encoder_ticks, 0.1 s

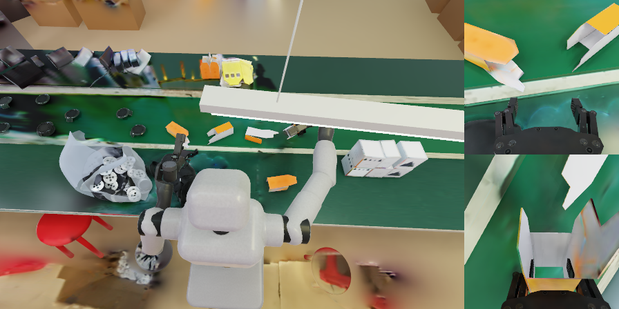R joints 73 33 -50 -29 -28 -49 66, 625 -358 88, 33 33 -88, 71 53 46, 45. L joints 8 16 -1 -125 -20 61 2, 466 227 85, 80 -12 -58, -16 -99 -1, 72. Camera -158 -42 1140, 49 3 -87, 5 -100 0
2879,2421,1479,1716,1727,1492,2801,45,2142,2232,2033,621,1826,2738,2066,72

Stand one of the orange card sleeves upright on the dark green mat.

2870,2458,1467,1706,1827,1476,2806,41,2142,2232,2033,621,1826,2738,2066,72
